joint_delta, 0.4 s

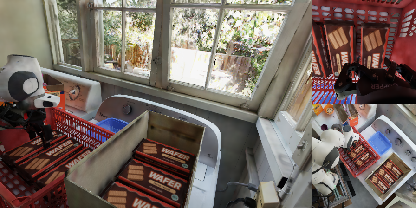R joints 22 14 15 -149 -16 161 35, 323 274 43, -2 -2 -100, -29 96 -2, 88. Camera 240 -392 482, 70 60 -38, 68 -73 11

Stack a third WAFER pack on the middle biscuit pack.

R498510498497498526498501
